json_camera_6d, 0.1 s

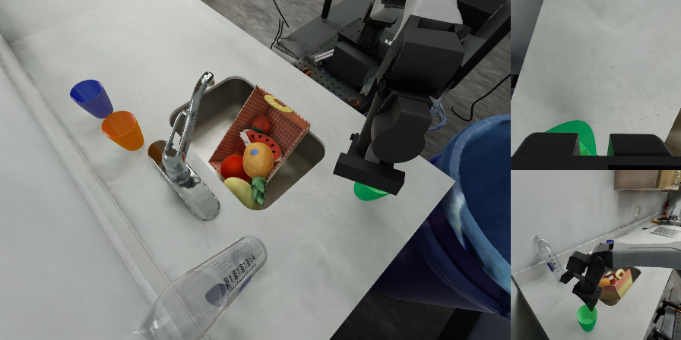R 225 3 504, -1 71 70, -88 -34 34, 3. Camera 515, 0 -45 -89
{"arm": {"position": [0.225, 0.003, 0.504], "rotation": [-0.477, 0.614, -0.629, -0.879, -0.338, 0.337], "gripper": 0.003}}

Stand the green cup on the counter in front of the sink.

{"arm": {"position": [0.227, -0.012, 0.481], "rotation": [-0.473, 0.585, -0.659, -0.881, -0.330, 0.339], "gripper": 0.000}}
